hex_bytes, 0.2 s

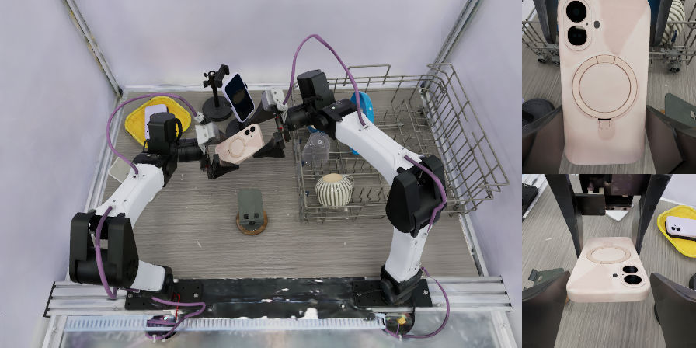R -28 709 513, -96 23 -18, -22 -16 96, 85. L -89 761 504, 94 21 25, 23 14 -96, 76. Camera 968, -1 87 50, 100 1 0

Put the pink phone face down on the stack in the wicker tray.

8068038028008008000007FA7FE80380080080099B
